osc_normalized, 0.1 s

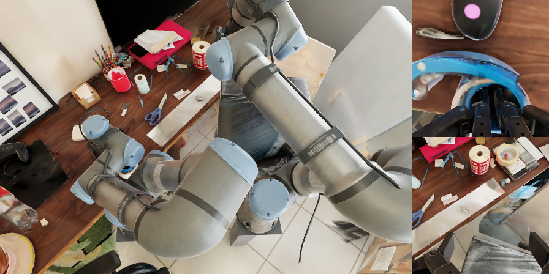R 459 -139 426, 46 10 -88, 22 -97 1, 88. L 210 293 39, 0 0 -100, 85 -53 0, 10. Camera -191 -34 971, 49 -1 -87, -4 -100 -1

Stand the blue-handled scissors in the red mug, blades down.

[0.000, 0.000, 0.000, 0.000, 0.000, 0.000, -1.00, 0.013, -0.002, 0.100, 0.001, -0.006, -0.017, 0.69]
